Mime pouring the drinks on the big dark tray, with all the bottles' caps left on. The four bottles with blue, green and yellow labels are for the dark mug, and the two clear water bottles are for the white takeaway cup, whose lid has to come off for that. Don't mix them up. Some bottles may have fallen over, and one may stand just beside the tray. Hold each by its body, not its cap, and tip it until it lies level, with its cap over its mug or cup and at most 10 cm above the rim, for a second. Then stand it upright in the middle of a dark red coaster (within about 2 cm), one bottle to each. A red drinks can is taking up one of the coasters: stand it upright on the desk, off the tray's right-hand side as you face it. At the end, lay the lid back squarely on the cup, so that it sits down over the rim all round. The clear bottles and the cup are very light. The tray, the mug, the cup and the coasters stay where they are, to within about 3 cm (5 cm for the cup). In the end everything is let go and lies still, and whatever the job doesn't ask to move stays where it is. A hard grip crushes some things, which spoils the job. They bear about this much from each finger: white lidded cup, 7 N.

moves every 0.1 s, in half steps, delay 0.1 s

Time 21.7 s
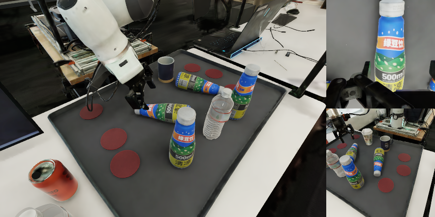C545 R487593357535592518524473593088e429464437

R509494487496500495500
R506492486494502495500
R506490484494502495500
R506490484494502495500
R506490484494502495500
R506490484494502495500
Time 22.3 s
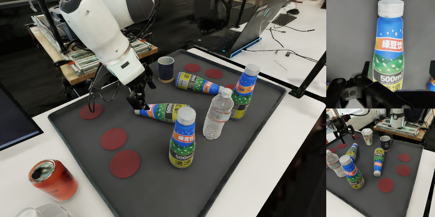C545 R487594358535592518523473593088e429464437

R504492486
R503494491
R503496495
hold
hold
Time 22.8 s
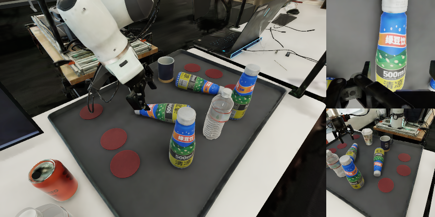C545 R488593356537592516523474594088e428465437

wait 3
R509528503
R518554505
R524574510
R522572510
R522568510
R521558508
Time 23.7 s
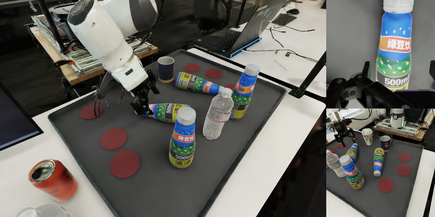C545 R490600357537591516523474594088e429467434

R521550506
R520544504
R518538503
R515534502
R515530500
